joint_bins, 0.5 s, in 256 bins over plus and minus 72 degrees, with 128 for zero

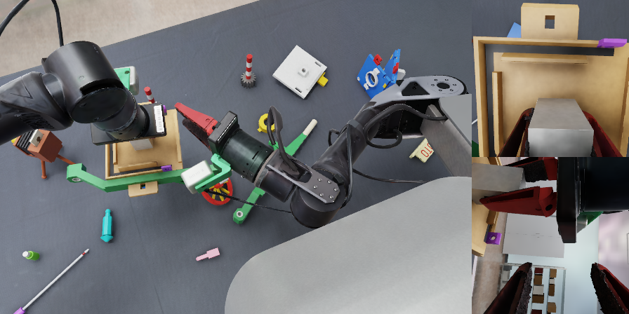R joints 22 159 -41 -108 -86 -15, 441 37 340, 85 52 0, -5 7 100, 42. L joints -50 152 -72 6 85 -66, 478 124 270, 24 -6 -97, -25 -97 0, 32. Camera 169 79 783, 37 -16 -91, -40 -92 0

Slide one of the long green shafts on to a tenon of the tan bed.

139 127 103 174 129 104 116 128 128 128 127 128 127 0
